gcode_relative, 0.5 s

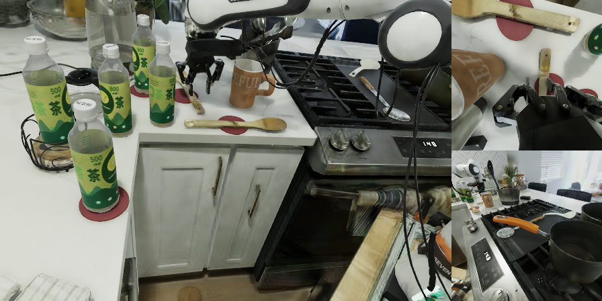R 746 44 32, -6 -5 -100, 47 88 -7, 50. Camera 210 625 461, 44 -64 -63, -74 -66 15

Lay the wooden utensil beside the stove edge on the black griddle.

G91 G1 X1.9 Y-0.3 Z3.2 A0.2 B-0.4 C0.1 S50.2
